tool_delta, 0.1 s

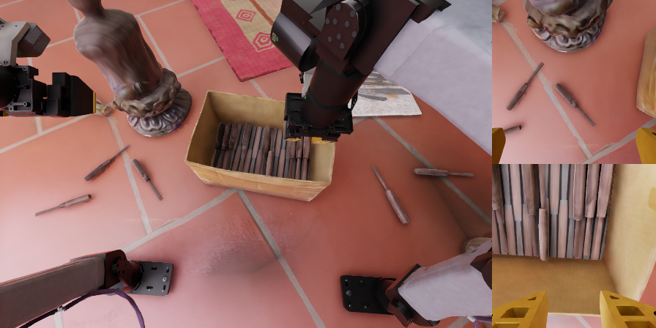R 102 338 218, -1 99 12, 99 3 -10, 32. L -330 258 241, 4 89 45, 100 -2 -4, 93. Camera 559, -4 90 43, 100 4 0

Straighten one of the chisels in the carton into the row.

R494479519499493504494
